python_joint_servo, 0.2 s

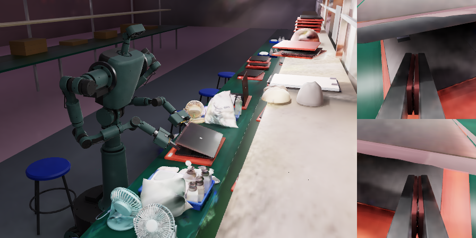R joints 104 -106 35 89 -51 -56 -134, 374 -63 52, 81 22 -55, 28 -96 2, 0. L joints -61 -111 129 -134 34 43 6, 355 236 47, 81 -23 -55, -25 -97 3, 0. Camera 965 -1677 853, -32 88 -34, 94 34 0
right.servo_j([1.810, -1.844, 0.614, 1.555, -0.883, -0.981, -2.340])
right.gripper.move(0.000)
left.servo_j([-1.070, -1.943, 2.252, -2.338, 0.593, 0.747, 0.110])
left.gripper.move(0.000)

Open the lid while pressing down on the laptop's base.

right.servo_j([1.813, -1.883, 0.601, 1.516, -0.916, -1.008, -2.323])
left.servo_j([-1.090, -1.975, 2.236, -2.295, 0.609, 0.738, 0.105])
